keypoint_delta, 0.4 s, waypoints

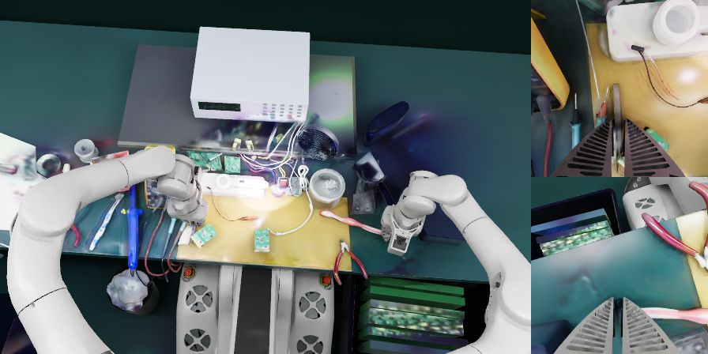R 382 1297 380, 6 100 -1, -94 6 33, 10. L -182 1296 425, 0 100 -1, 99 0 -16, 15. Camera 1316, 2 92 40, 100 -2 0

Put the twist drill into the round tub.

R499504500502500498494500502 L500500500485500503515500497
